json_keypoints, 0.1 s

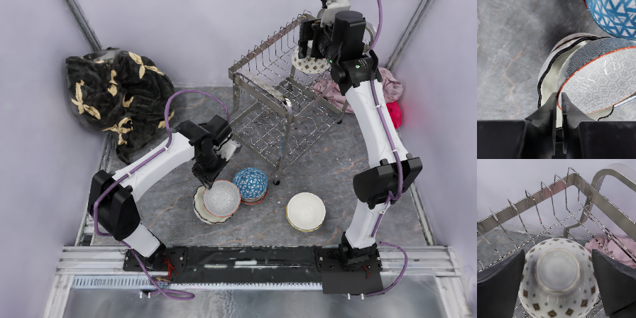R 537 -189 411, 96 17 -21, 18 -98 0, 77. L 206 130 138, 3 -14 -99, -64 -76 8, 4. Camera -170 9 954, 50 3 -87, 1 -100 -3
{"right": {"points": [421.2, -210.0, 436.6, 527.9, -141.4, 411.1, 545.3, -236.8, 411.3]}, "left": {"points": [202.8, 146.2, 256.5, 198.5, 120.8, 138.7, 214.1, 139.2, 136.6]}}

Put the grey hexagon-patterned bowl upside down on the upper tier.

{"right": {"points": [419.8, -210.2, 441.1, 526.9, -141.1, 418.0, 544.4, -237.1, 417.5]}, "left": {"points": [202.8, 146.2, 256.5, 199.9, 122.4, 138.5, 212.8, 137.6, 136.8]}}
